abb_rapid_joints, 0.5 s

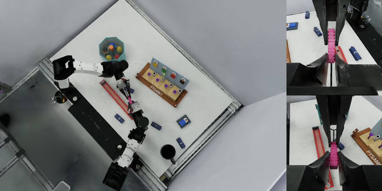R joints 19 62 22 25 -49 -11, 238 -88 168, 34 93 -16, 94 -35 0, 17. L joints -33 105 61 11 74 31, 252 -48 156, -34 -93 -17, -94 34 0, 17. Camera 116 -321 1487, 15 16 -98, 72 -70 0
T_ROB_R: MoveAbsJ [19.1,61.8,21.7,25.0,-49.0,-10.5], vmax, fine, tool0;
T_ROB_R: g_MoveTo 16.9;
T_ROB_L: MoveAbsJ [-33.2,104.5,61.0,10.6,73.7,31.4], vmax, fine, tool0;
T_ROB_L: g_MoveTo 16.8;

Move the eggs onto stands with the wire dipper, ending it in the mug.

T_ROB_R: g_MoveTo 0.0;
T_ROB_L: MoveAbsJ [-32.6,104.1,61.2,8.8,74.3,32.7], vmax, fine, tool0;
T_ROB_L: g_MoveTo 36.3;
